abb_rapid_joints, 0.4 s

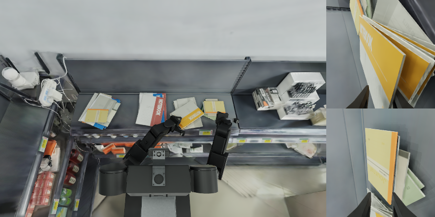R joints -18 22 -19 -108 -81 -74 38, 474 -413 80, 83 1 -56, -56 0 -83, 26. L joints 27 7 -39 105 -69 -69 -8, 431 -140 80, 61 -62 -49, -36 34 -87, 29. Camera -149 4 1238, 50 -3 -87, -1 -100 3
T_ROB_R: MoveAbsJ [-18.4,22.1,-19.2,-108.0,-80.5,-73.8,38.4], vmax, fine, tool0;
T_ROB_R: g_MoveTo 25.9;
T_ROB_L: MoveAbsJ [26.9,7.4,-39.0,105.1,-69.0,-69.1,-8.0], vmax, fine, tool0;
T_ROB_L: g_MoveTo 29.0;

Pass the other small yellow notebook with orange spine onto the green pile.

T_ROB_R: g_MoveTo 26.2;
T_ROB_L: MoveAbsJ [25.7,4.7,-34.5,114.4,-66.4,-76.4,-11.5], vmax, fine, tool0;
T_ROB_L: g_MoveTo 30.3;
